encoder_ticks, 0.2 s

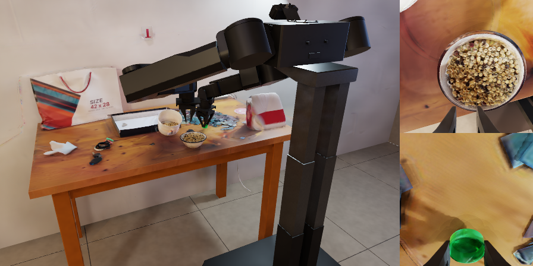R joints -62 -9 91 -37 -76 -17 68, 520 83 30, 2 2 -100, 54 -84 -1, 27. L joints 57 -49 -82 110 71 41 -74, 386 227 124, 7 -3 -100, -33 -94 0, 16. Camera -758 692 598, 83 -38 -40, -41 -91 0
1343,1940,3085,1627,1182,1857,2823,27,2695,1491,1116,3295,2861,2510,1204,16

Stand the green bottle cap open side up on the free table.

1349,1934,3087,1653,1182,1873,2815,25,2695,1491,1116,3295,2861,2510,1204,17
